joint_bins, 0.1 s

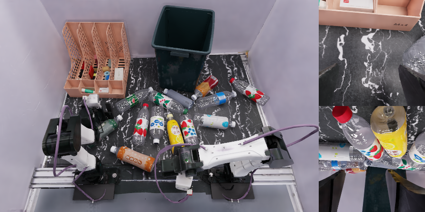R joints 95 80 60 -77 19 -75, 74 -107 142, 35 -9 -93, 15 99 -4, 59. L joints 7 92 12 60 10 -3, 344 321 47, 94 -5 -32, -1 -99 10, 89. Camera -179 4 954, 51 1 -86, 0 -100 -2

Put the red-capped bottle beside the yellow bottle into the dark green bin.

133 130 127 125 127 121 167 128 128 128 128 128 128 255
